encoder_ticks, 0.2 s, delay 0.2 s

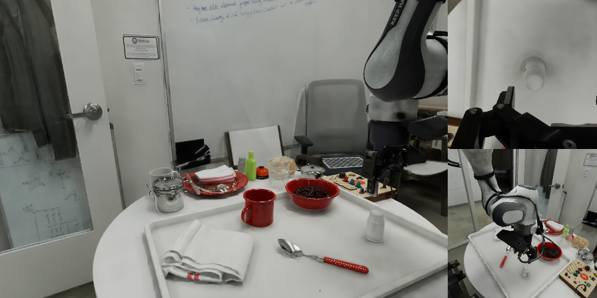R joints -7 23 -6 -142 6 164 -19, 455 -105 143, -1 -1 -100, -4 100 -1, 84. Camera 132 485 407, 85 -47 -26, -49 -87 -4
1974,2310,1985,436,2113,3911,1830,84

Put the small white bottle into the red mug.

1937,2392,2015,483,2130,3954,1802,84
